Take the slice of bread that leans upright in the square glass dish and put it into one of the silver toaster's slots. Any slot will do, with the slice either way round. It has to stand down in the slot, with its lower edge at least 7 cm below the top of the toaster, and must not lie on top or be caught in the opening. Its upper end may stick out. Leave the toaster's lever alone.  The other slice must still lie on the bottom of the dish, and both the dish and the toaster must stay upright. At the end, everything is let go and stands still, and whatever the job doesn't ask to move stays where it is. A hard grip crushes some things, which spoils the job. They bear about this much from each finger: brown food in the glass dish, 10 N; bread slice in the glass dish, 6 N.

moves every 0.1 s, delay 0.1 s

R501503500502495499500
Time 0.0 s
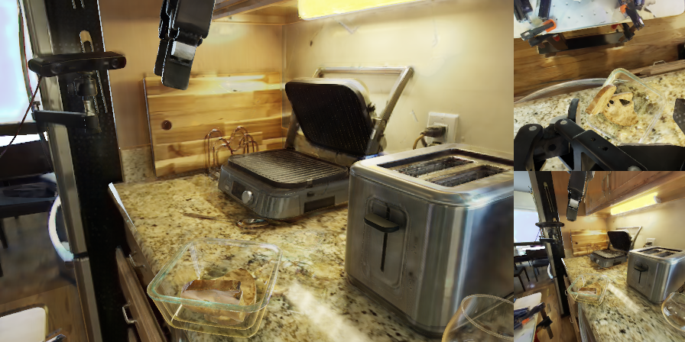C518 R480506340471596496466494594088e393432290

R502505500503491499500
R504511500506481498500
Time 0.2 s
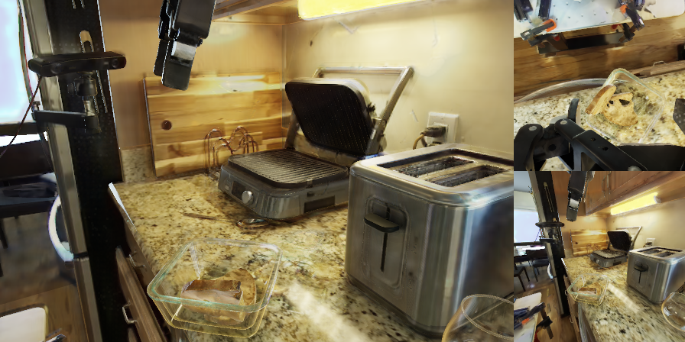C518 R480506340471596496464493593088e393432290

R507516500509474497500
R509521500511466495500
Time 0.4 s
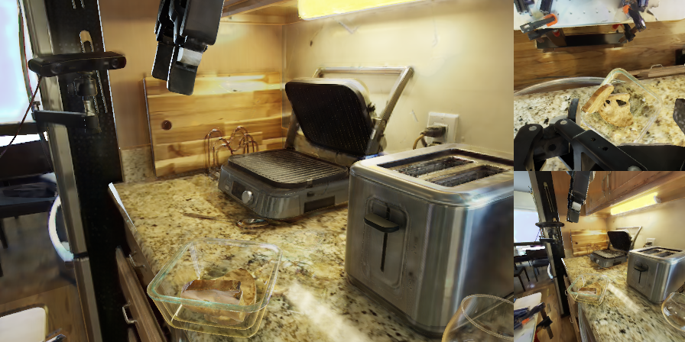C518 R481508340472596497453489588088e393432290

R510524499513460494500
R509525498513457494500
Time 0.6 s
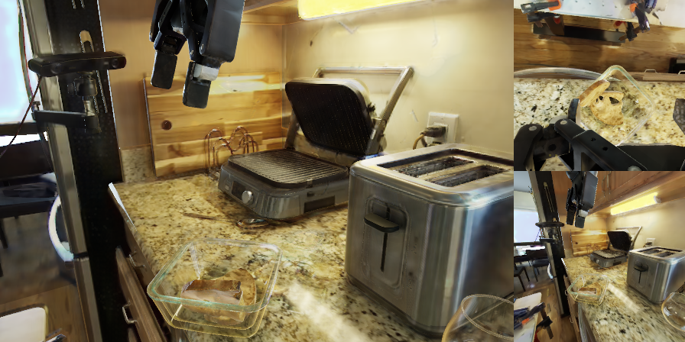C518 R483511341474597498438485577088e394432289

R508525498514455494500
R508524498514455493500
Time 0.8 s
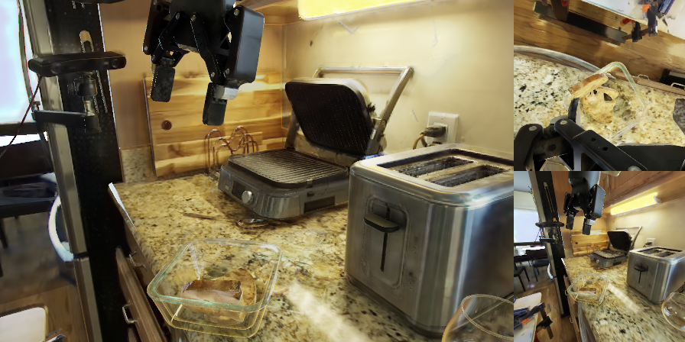C518 R484516341476597499422481559088e395432287

R508524498515455493500
R507524498515455493500
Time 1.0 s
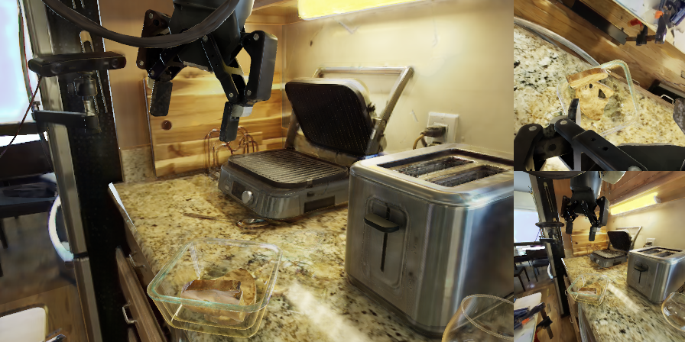C518 R486520341478598502410479538088e397432285

R506523498515454493500
R506522499515454492500
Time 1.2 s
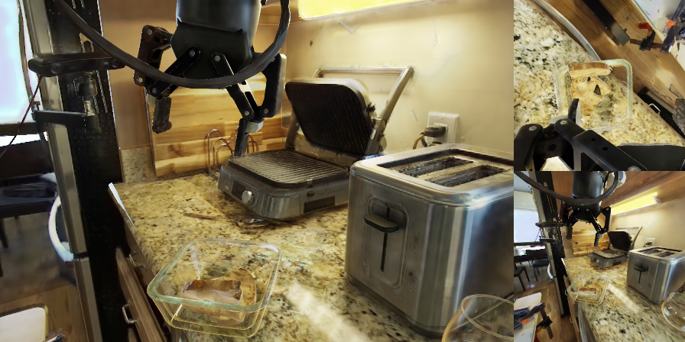C518 R487524341479598504403479515088e398432283

R506522499516454492500
R505522500516455492500
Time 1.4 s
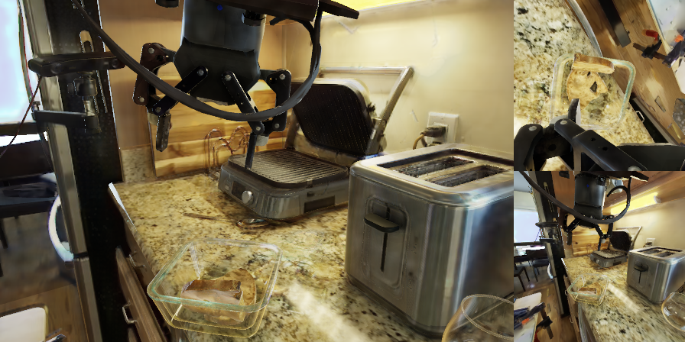C518 R489527341481598507402481491088e400432281

R505522500516455493500
R505522500516455493500
